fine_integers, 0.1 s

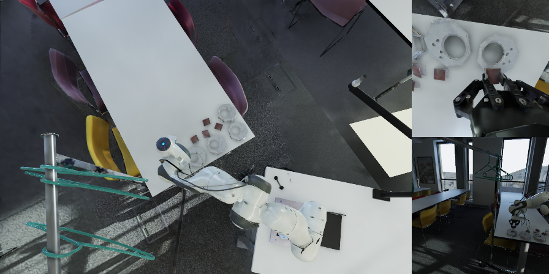R 720 -220 75, 2 2 -100, 64 77 3, 34. Camera 469 -36 1442, 6 -25 -97, -98 -22 0
71967,-21969,7458,10719,29412,400,3397

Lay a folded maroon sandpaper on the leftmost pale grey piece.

71962,-16955,8358,12246,28957,47,1
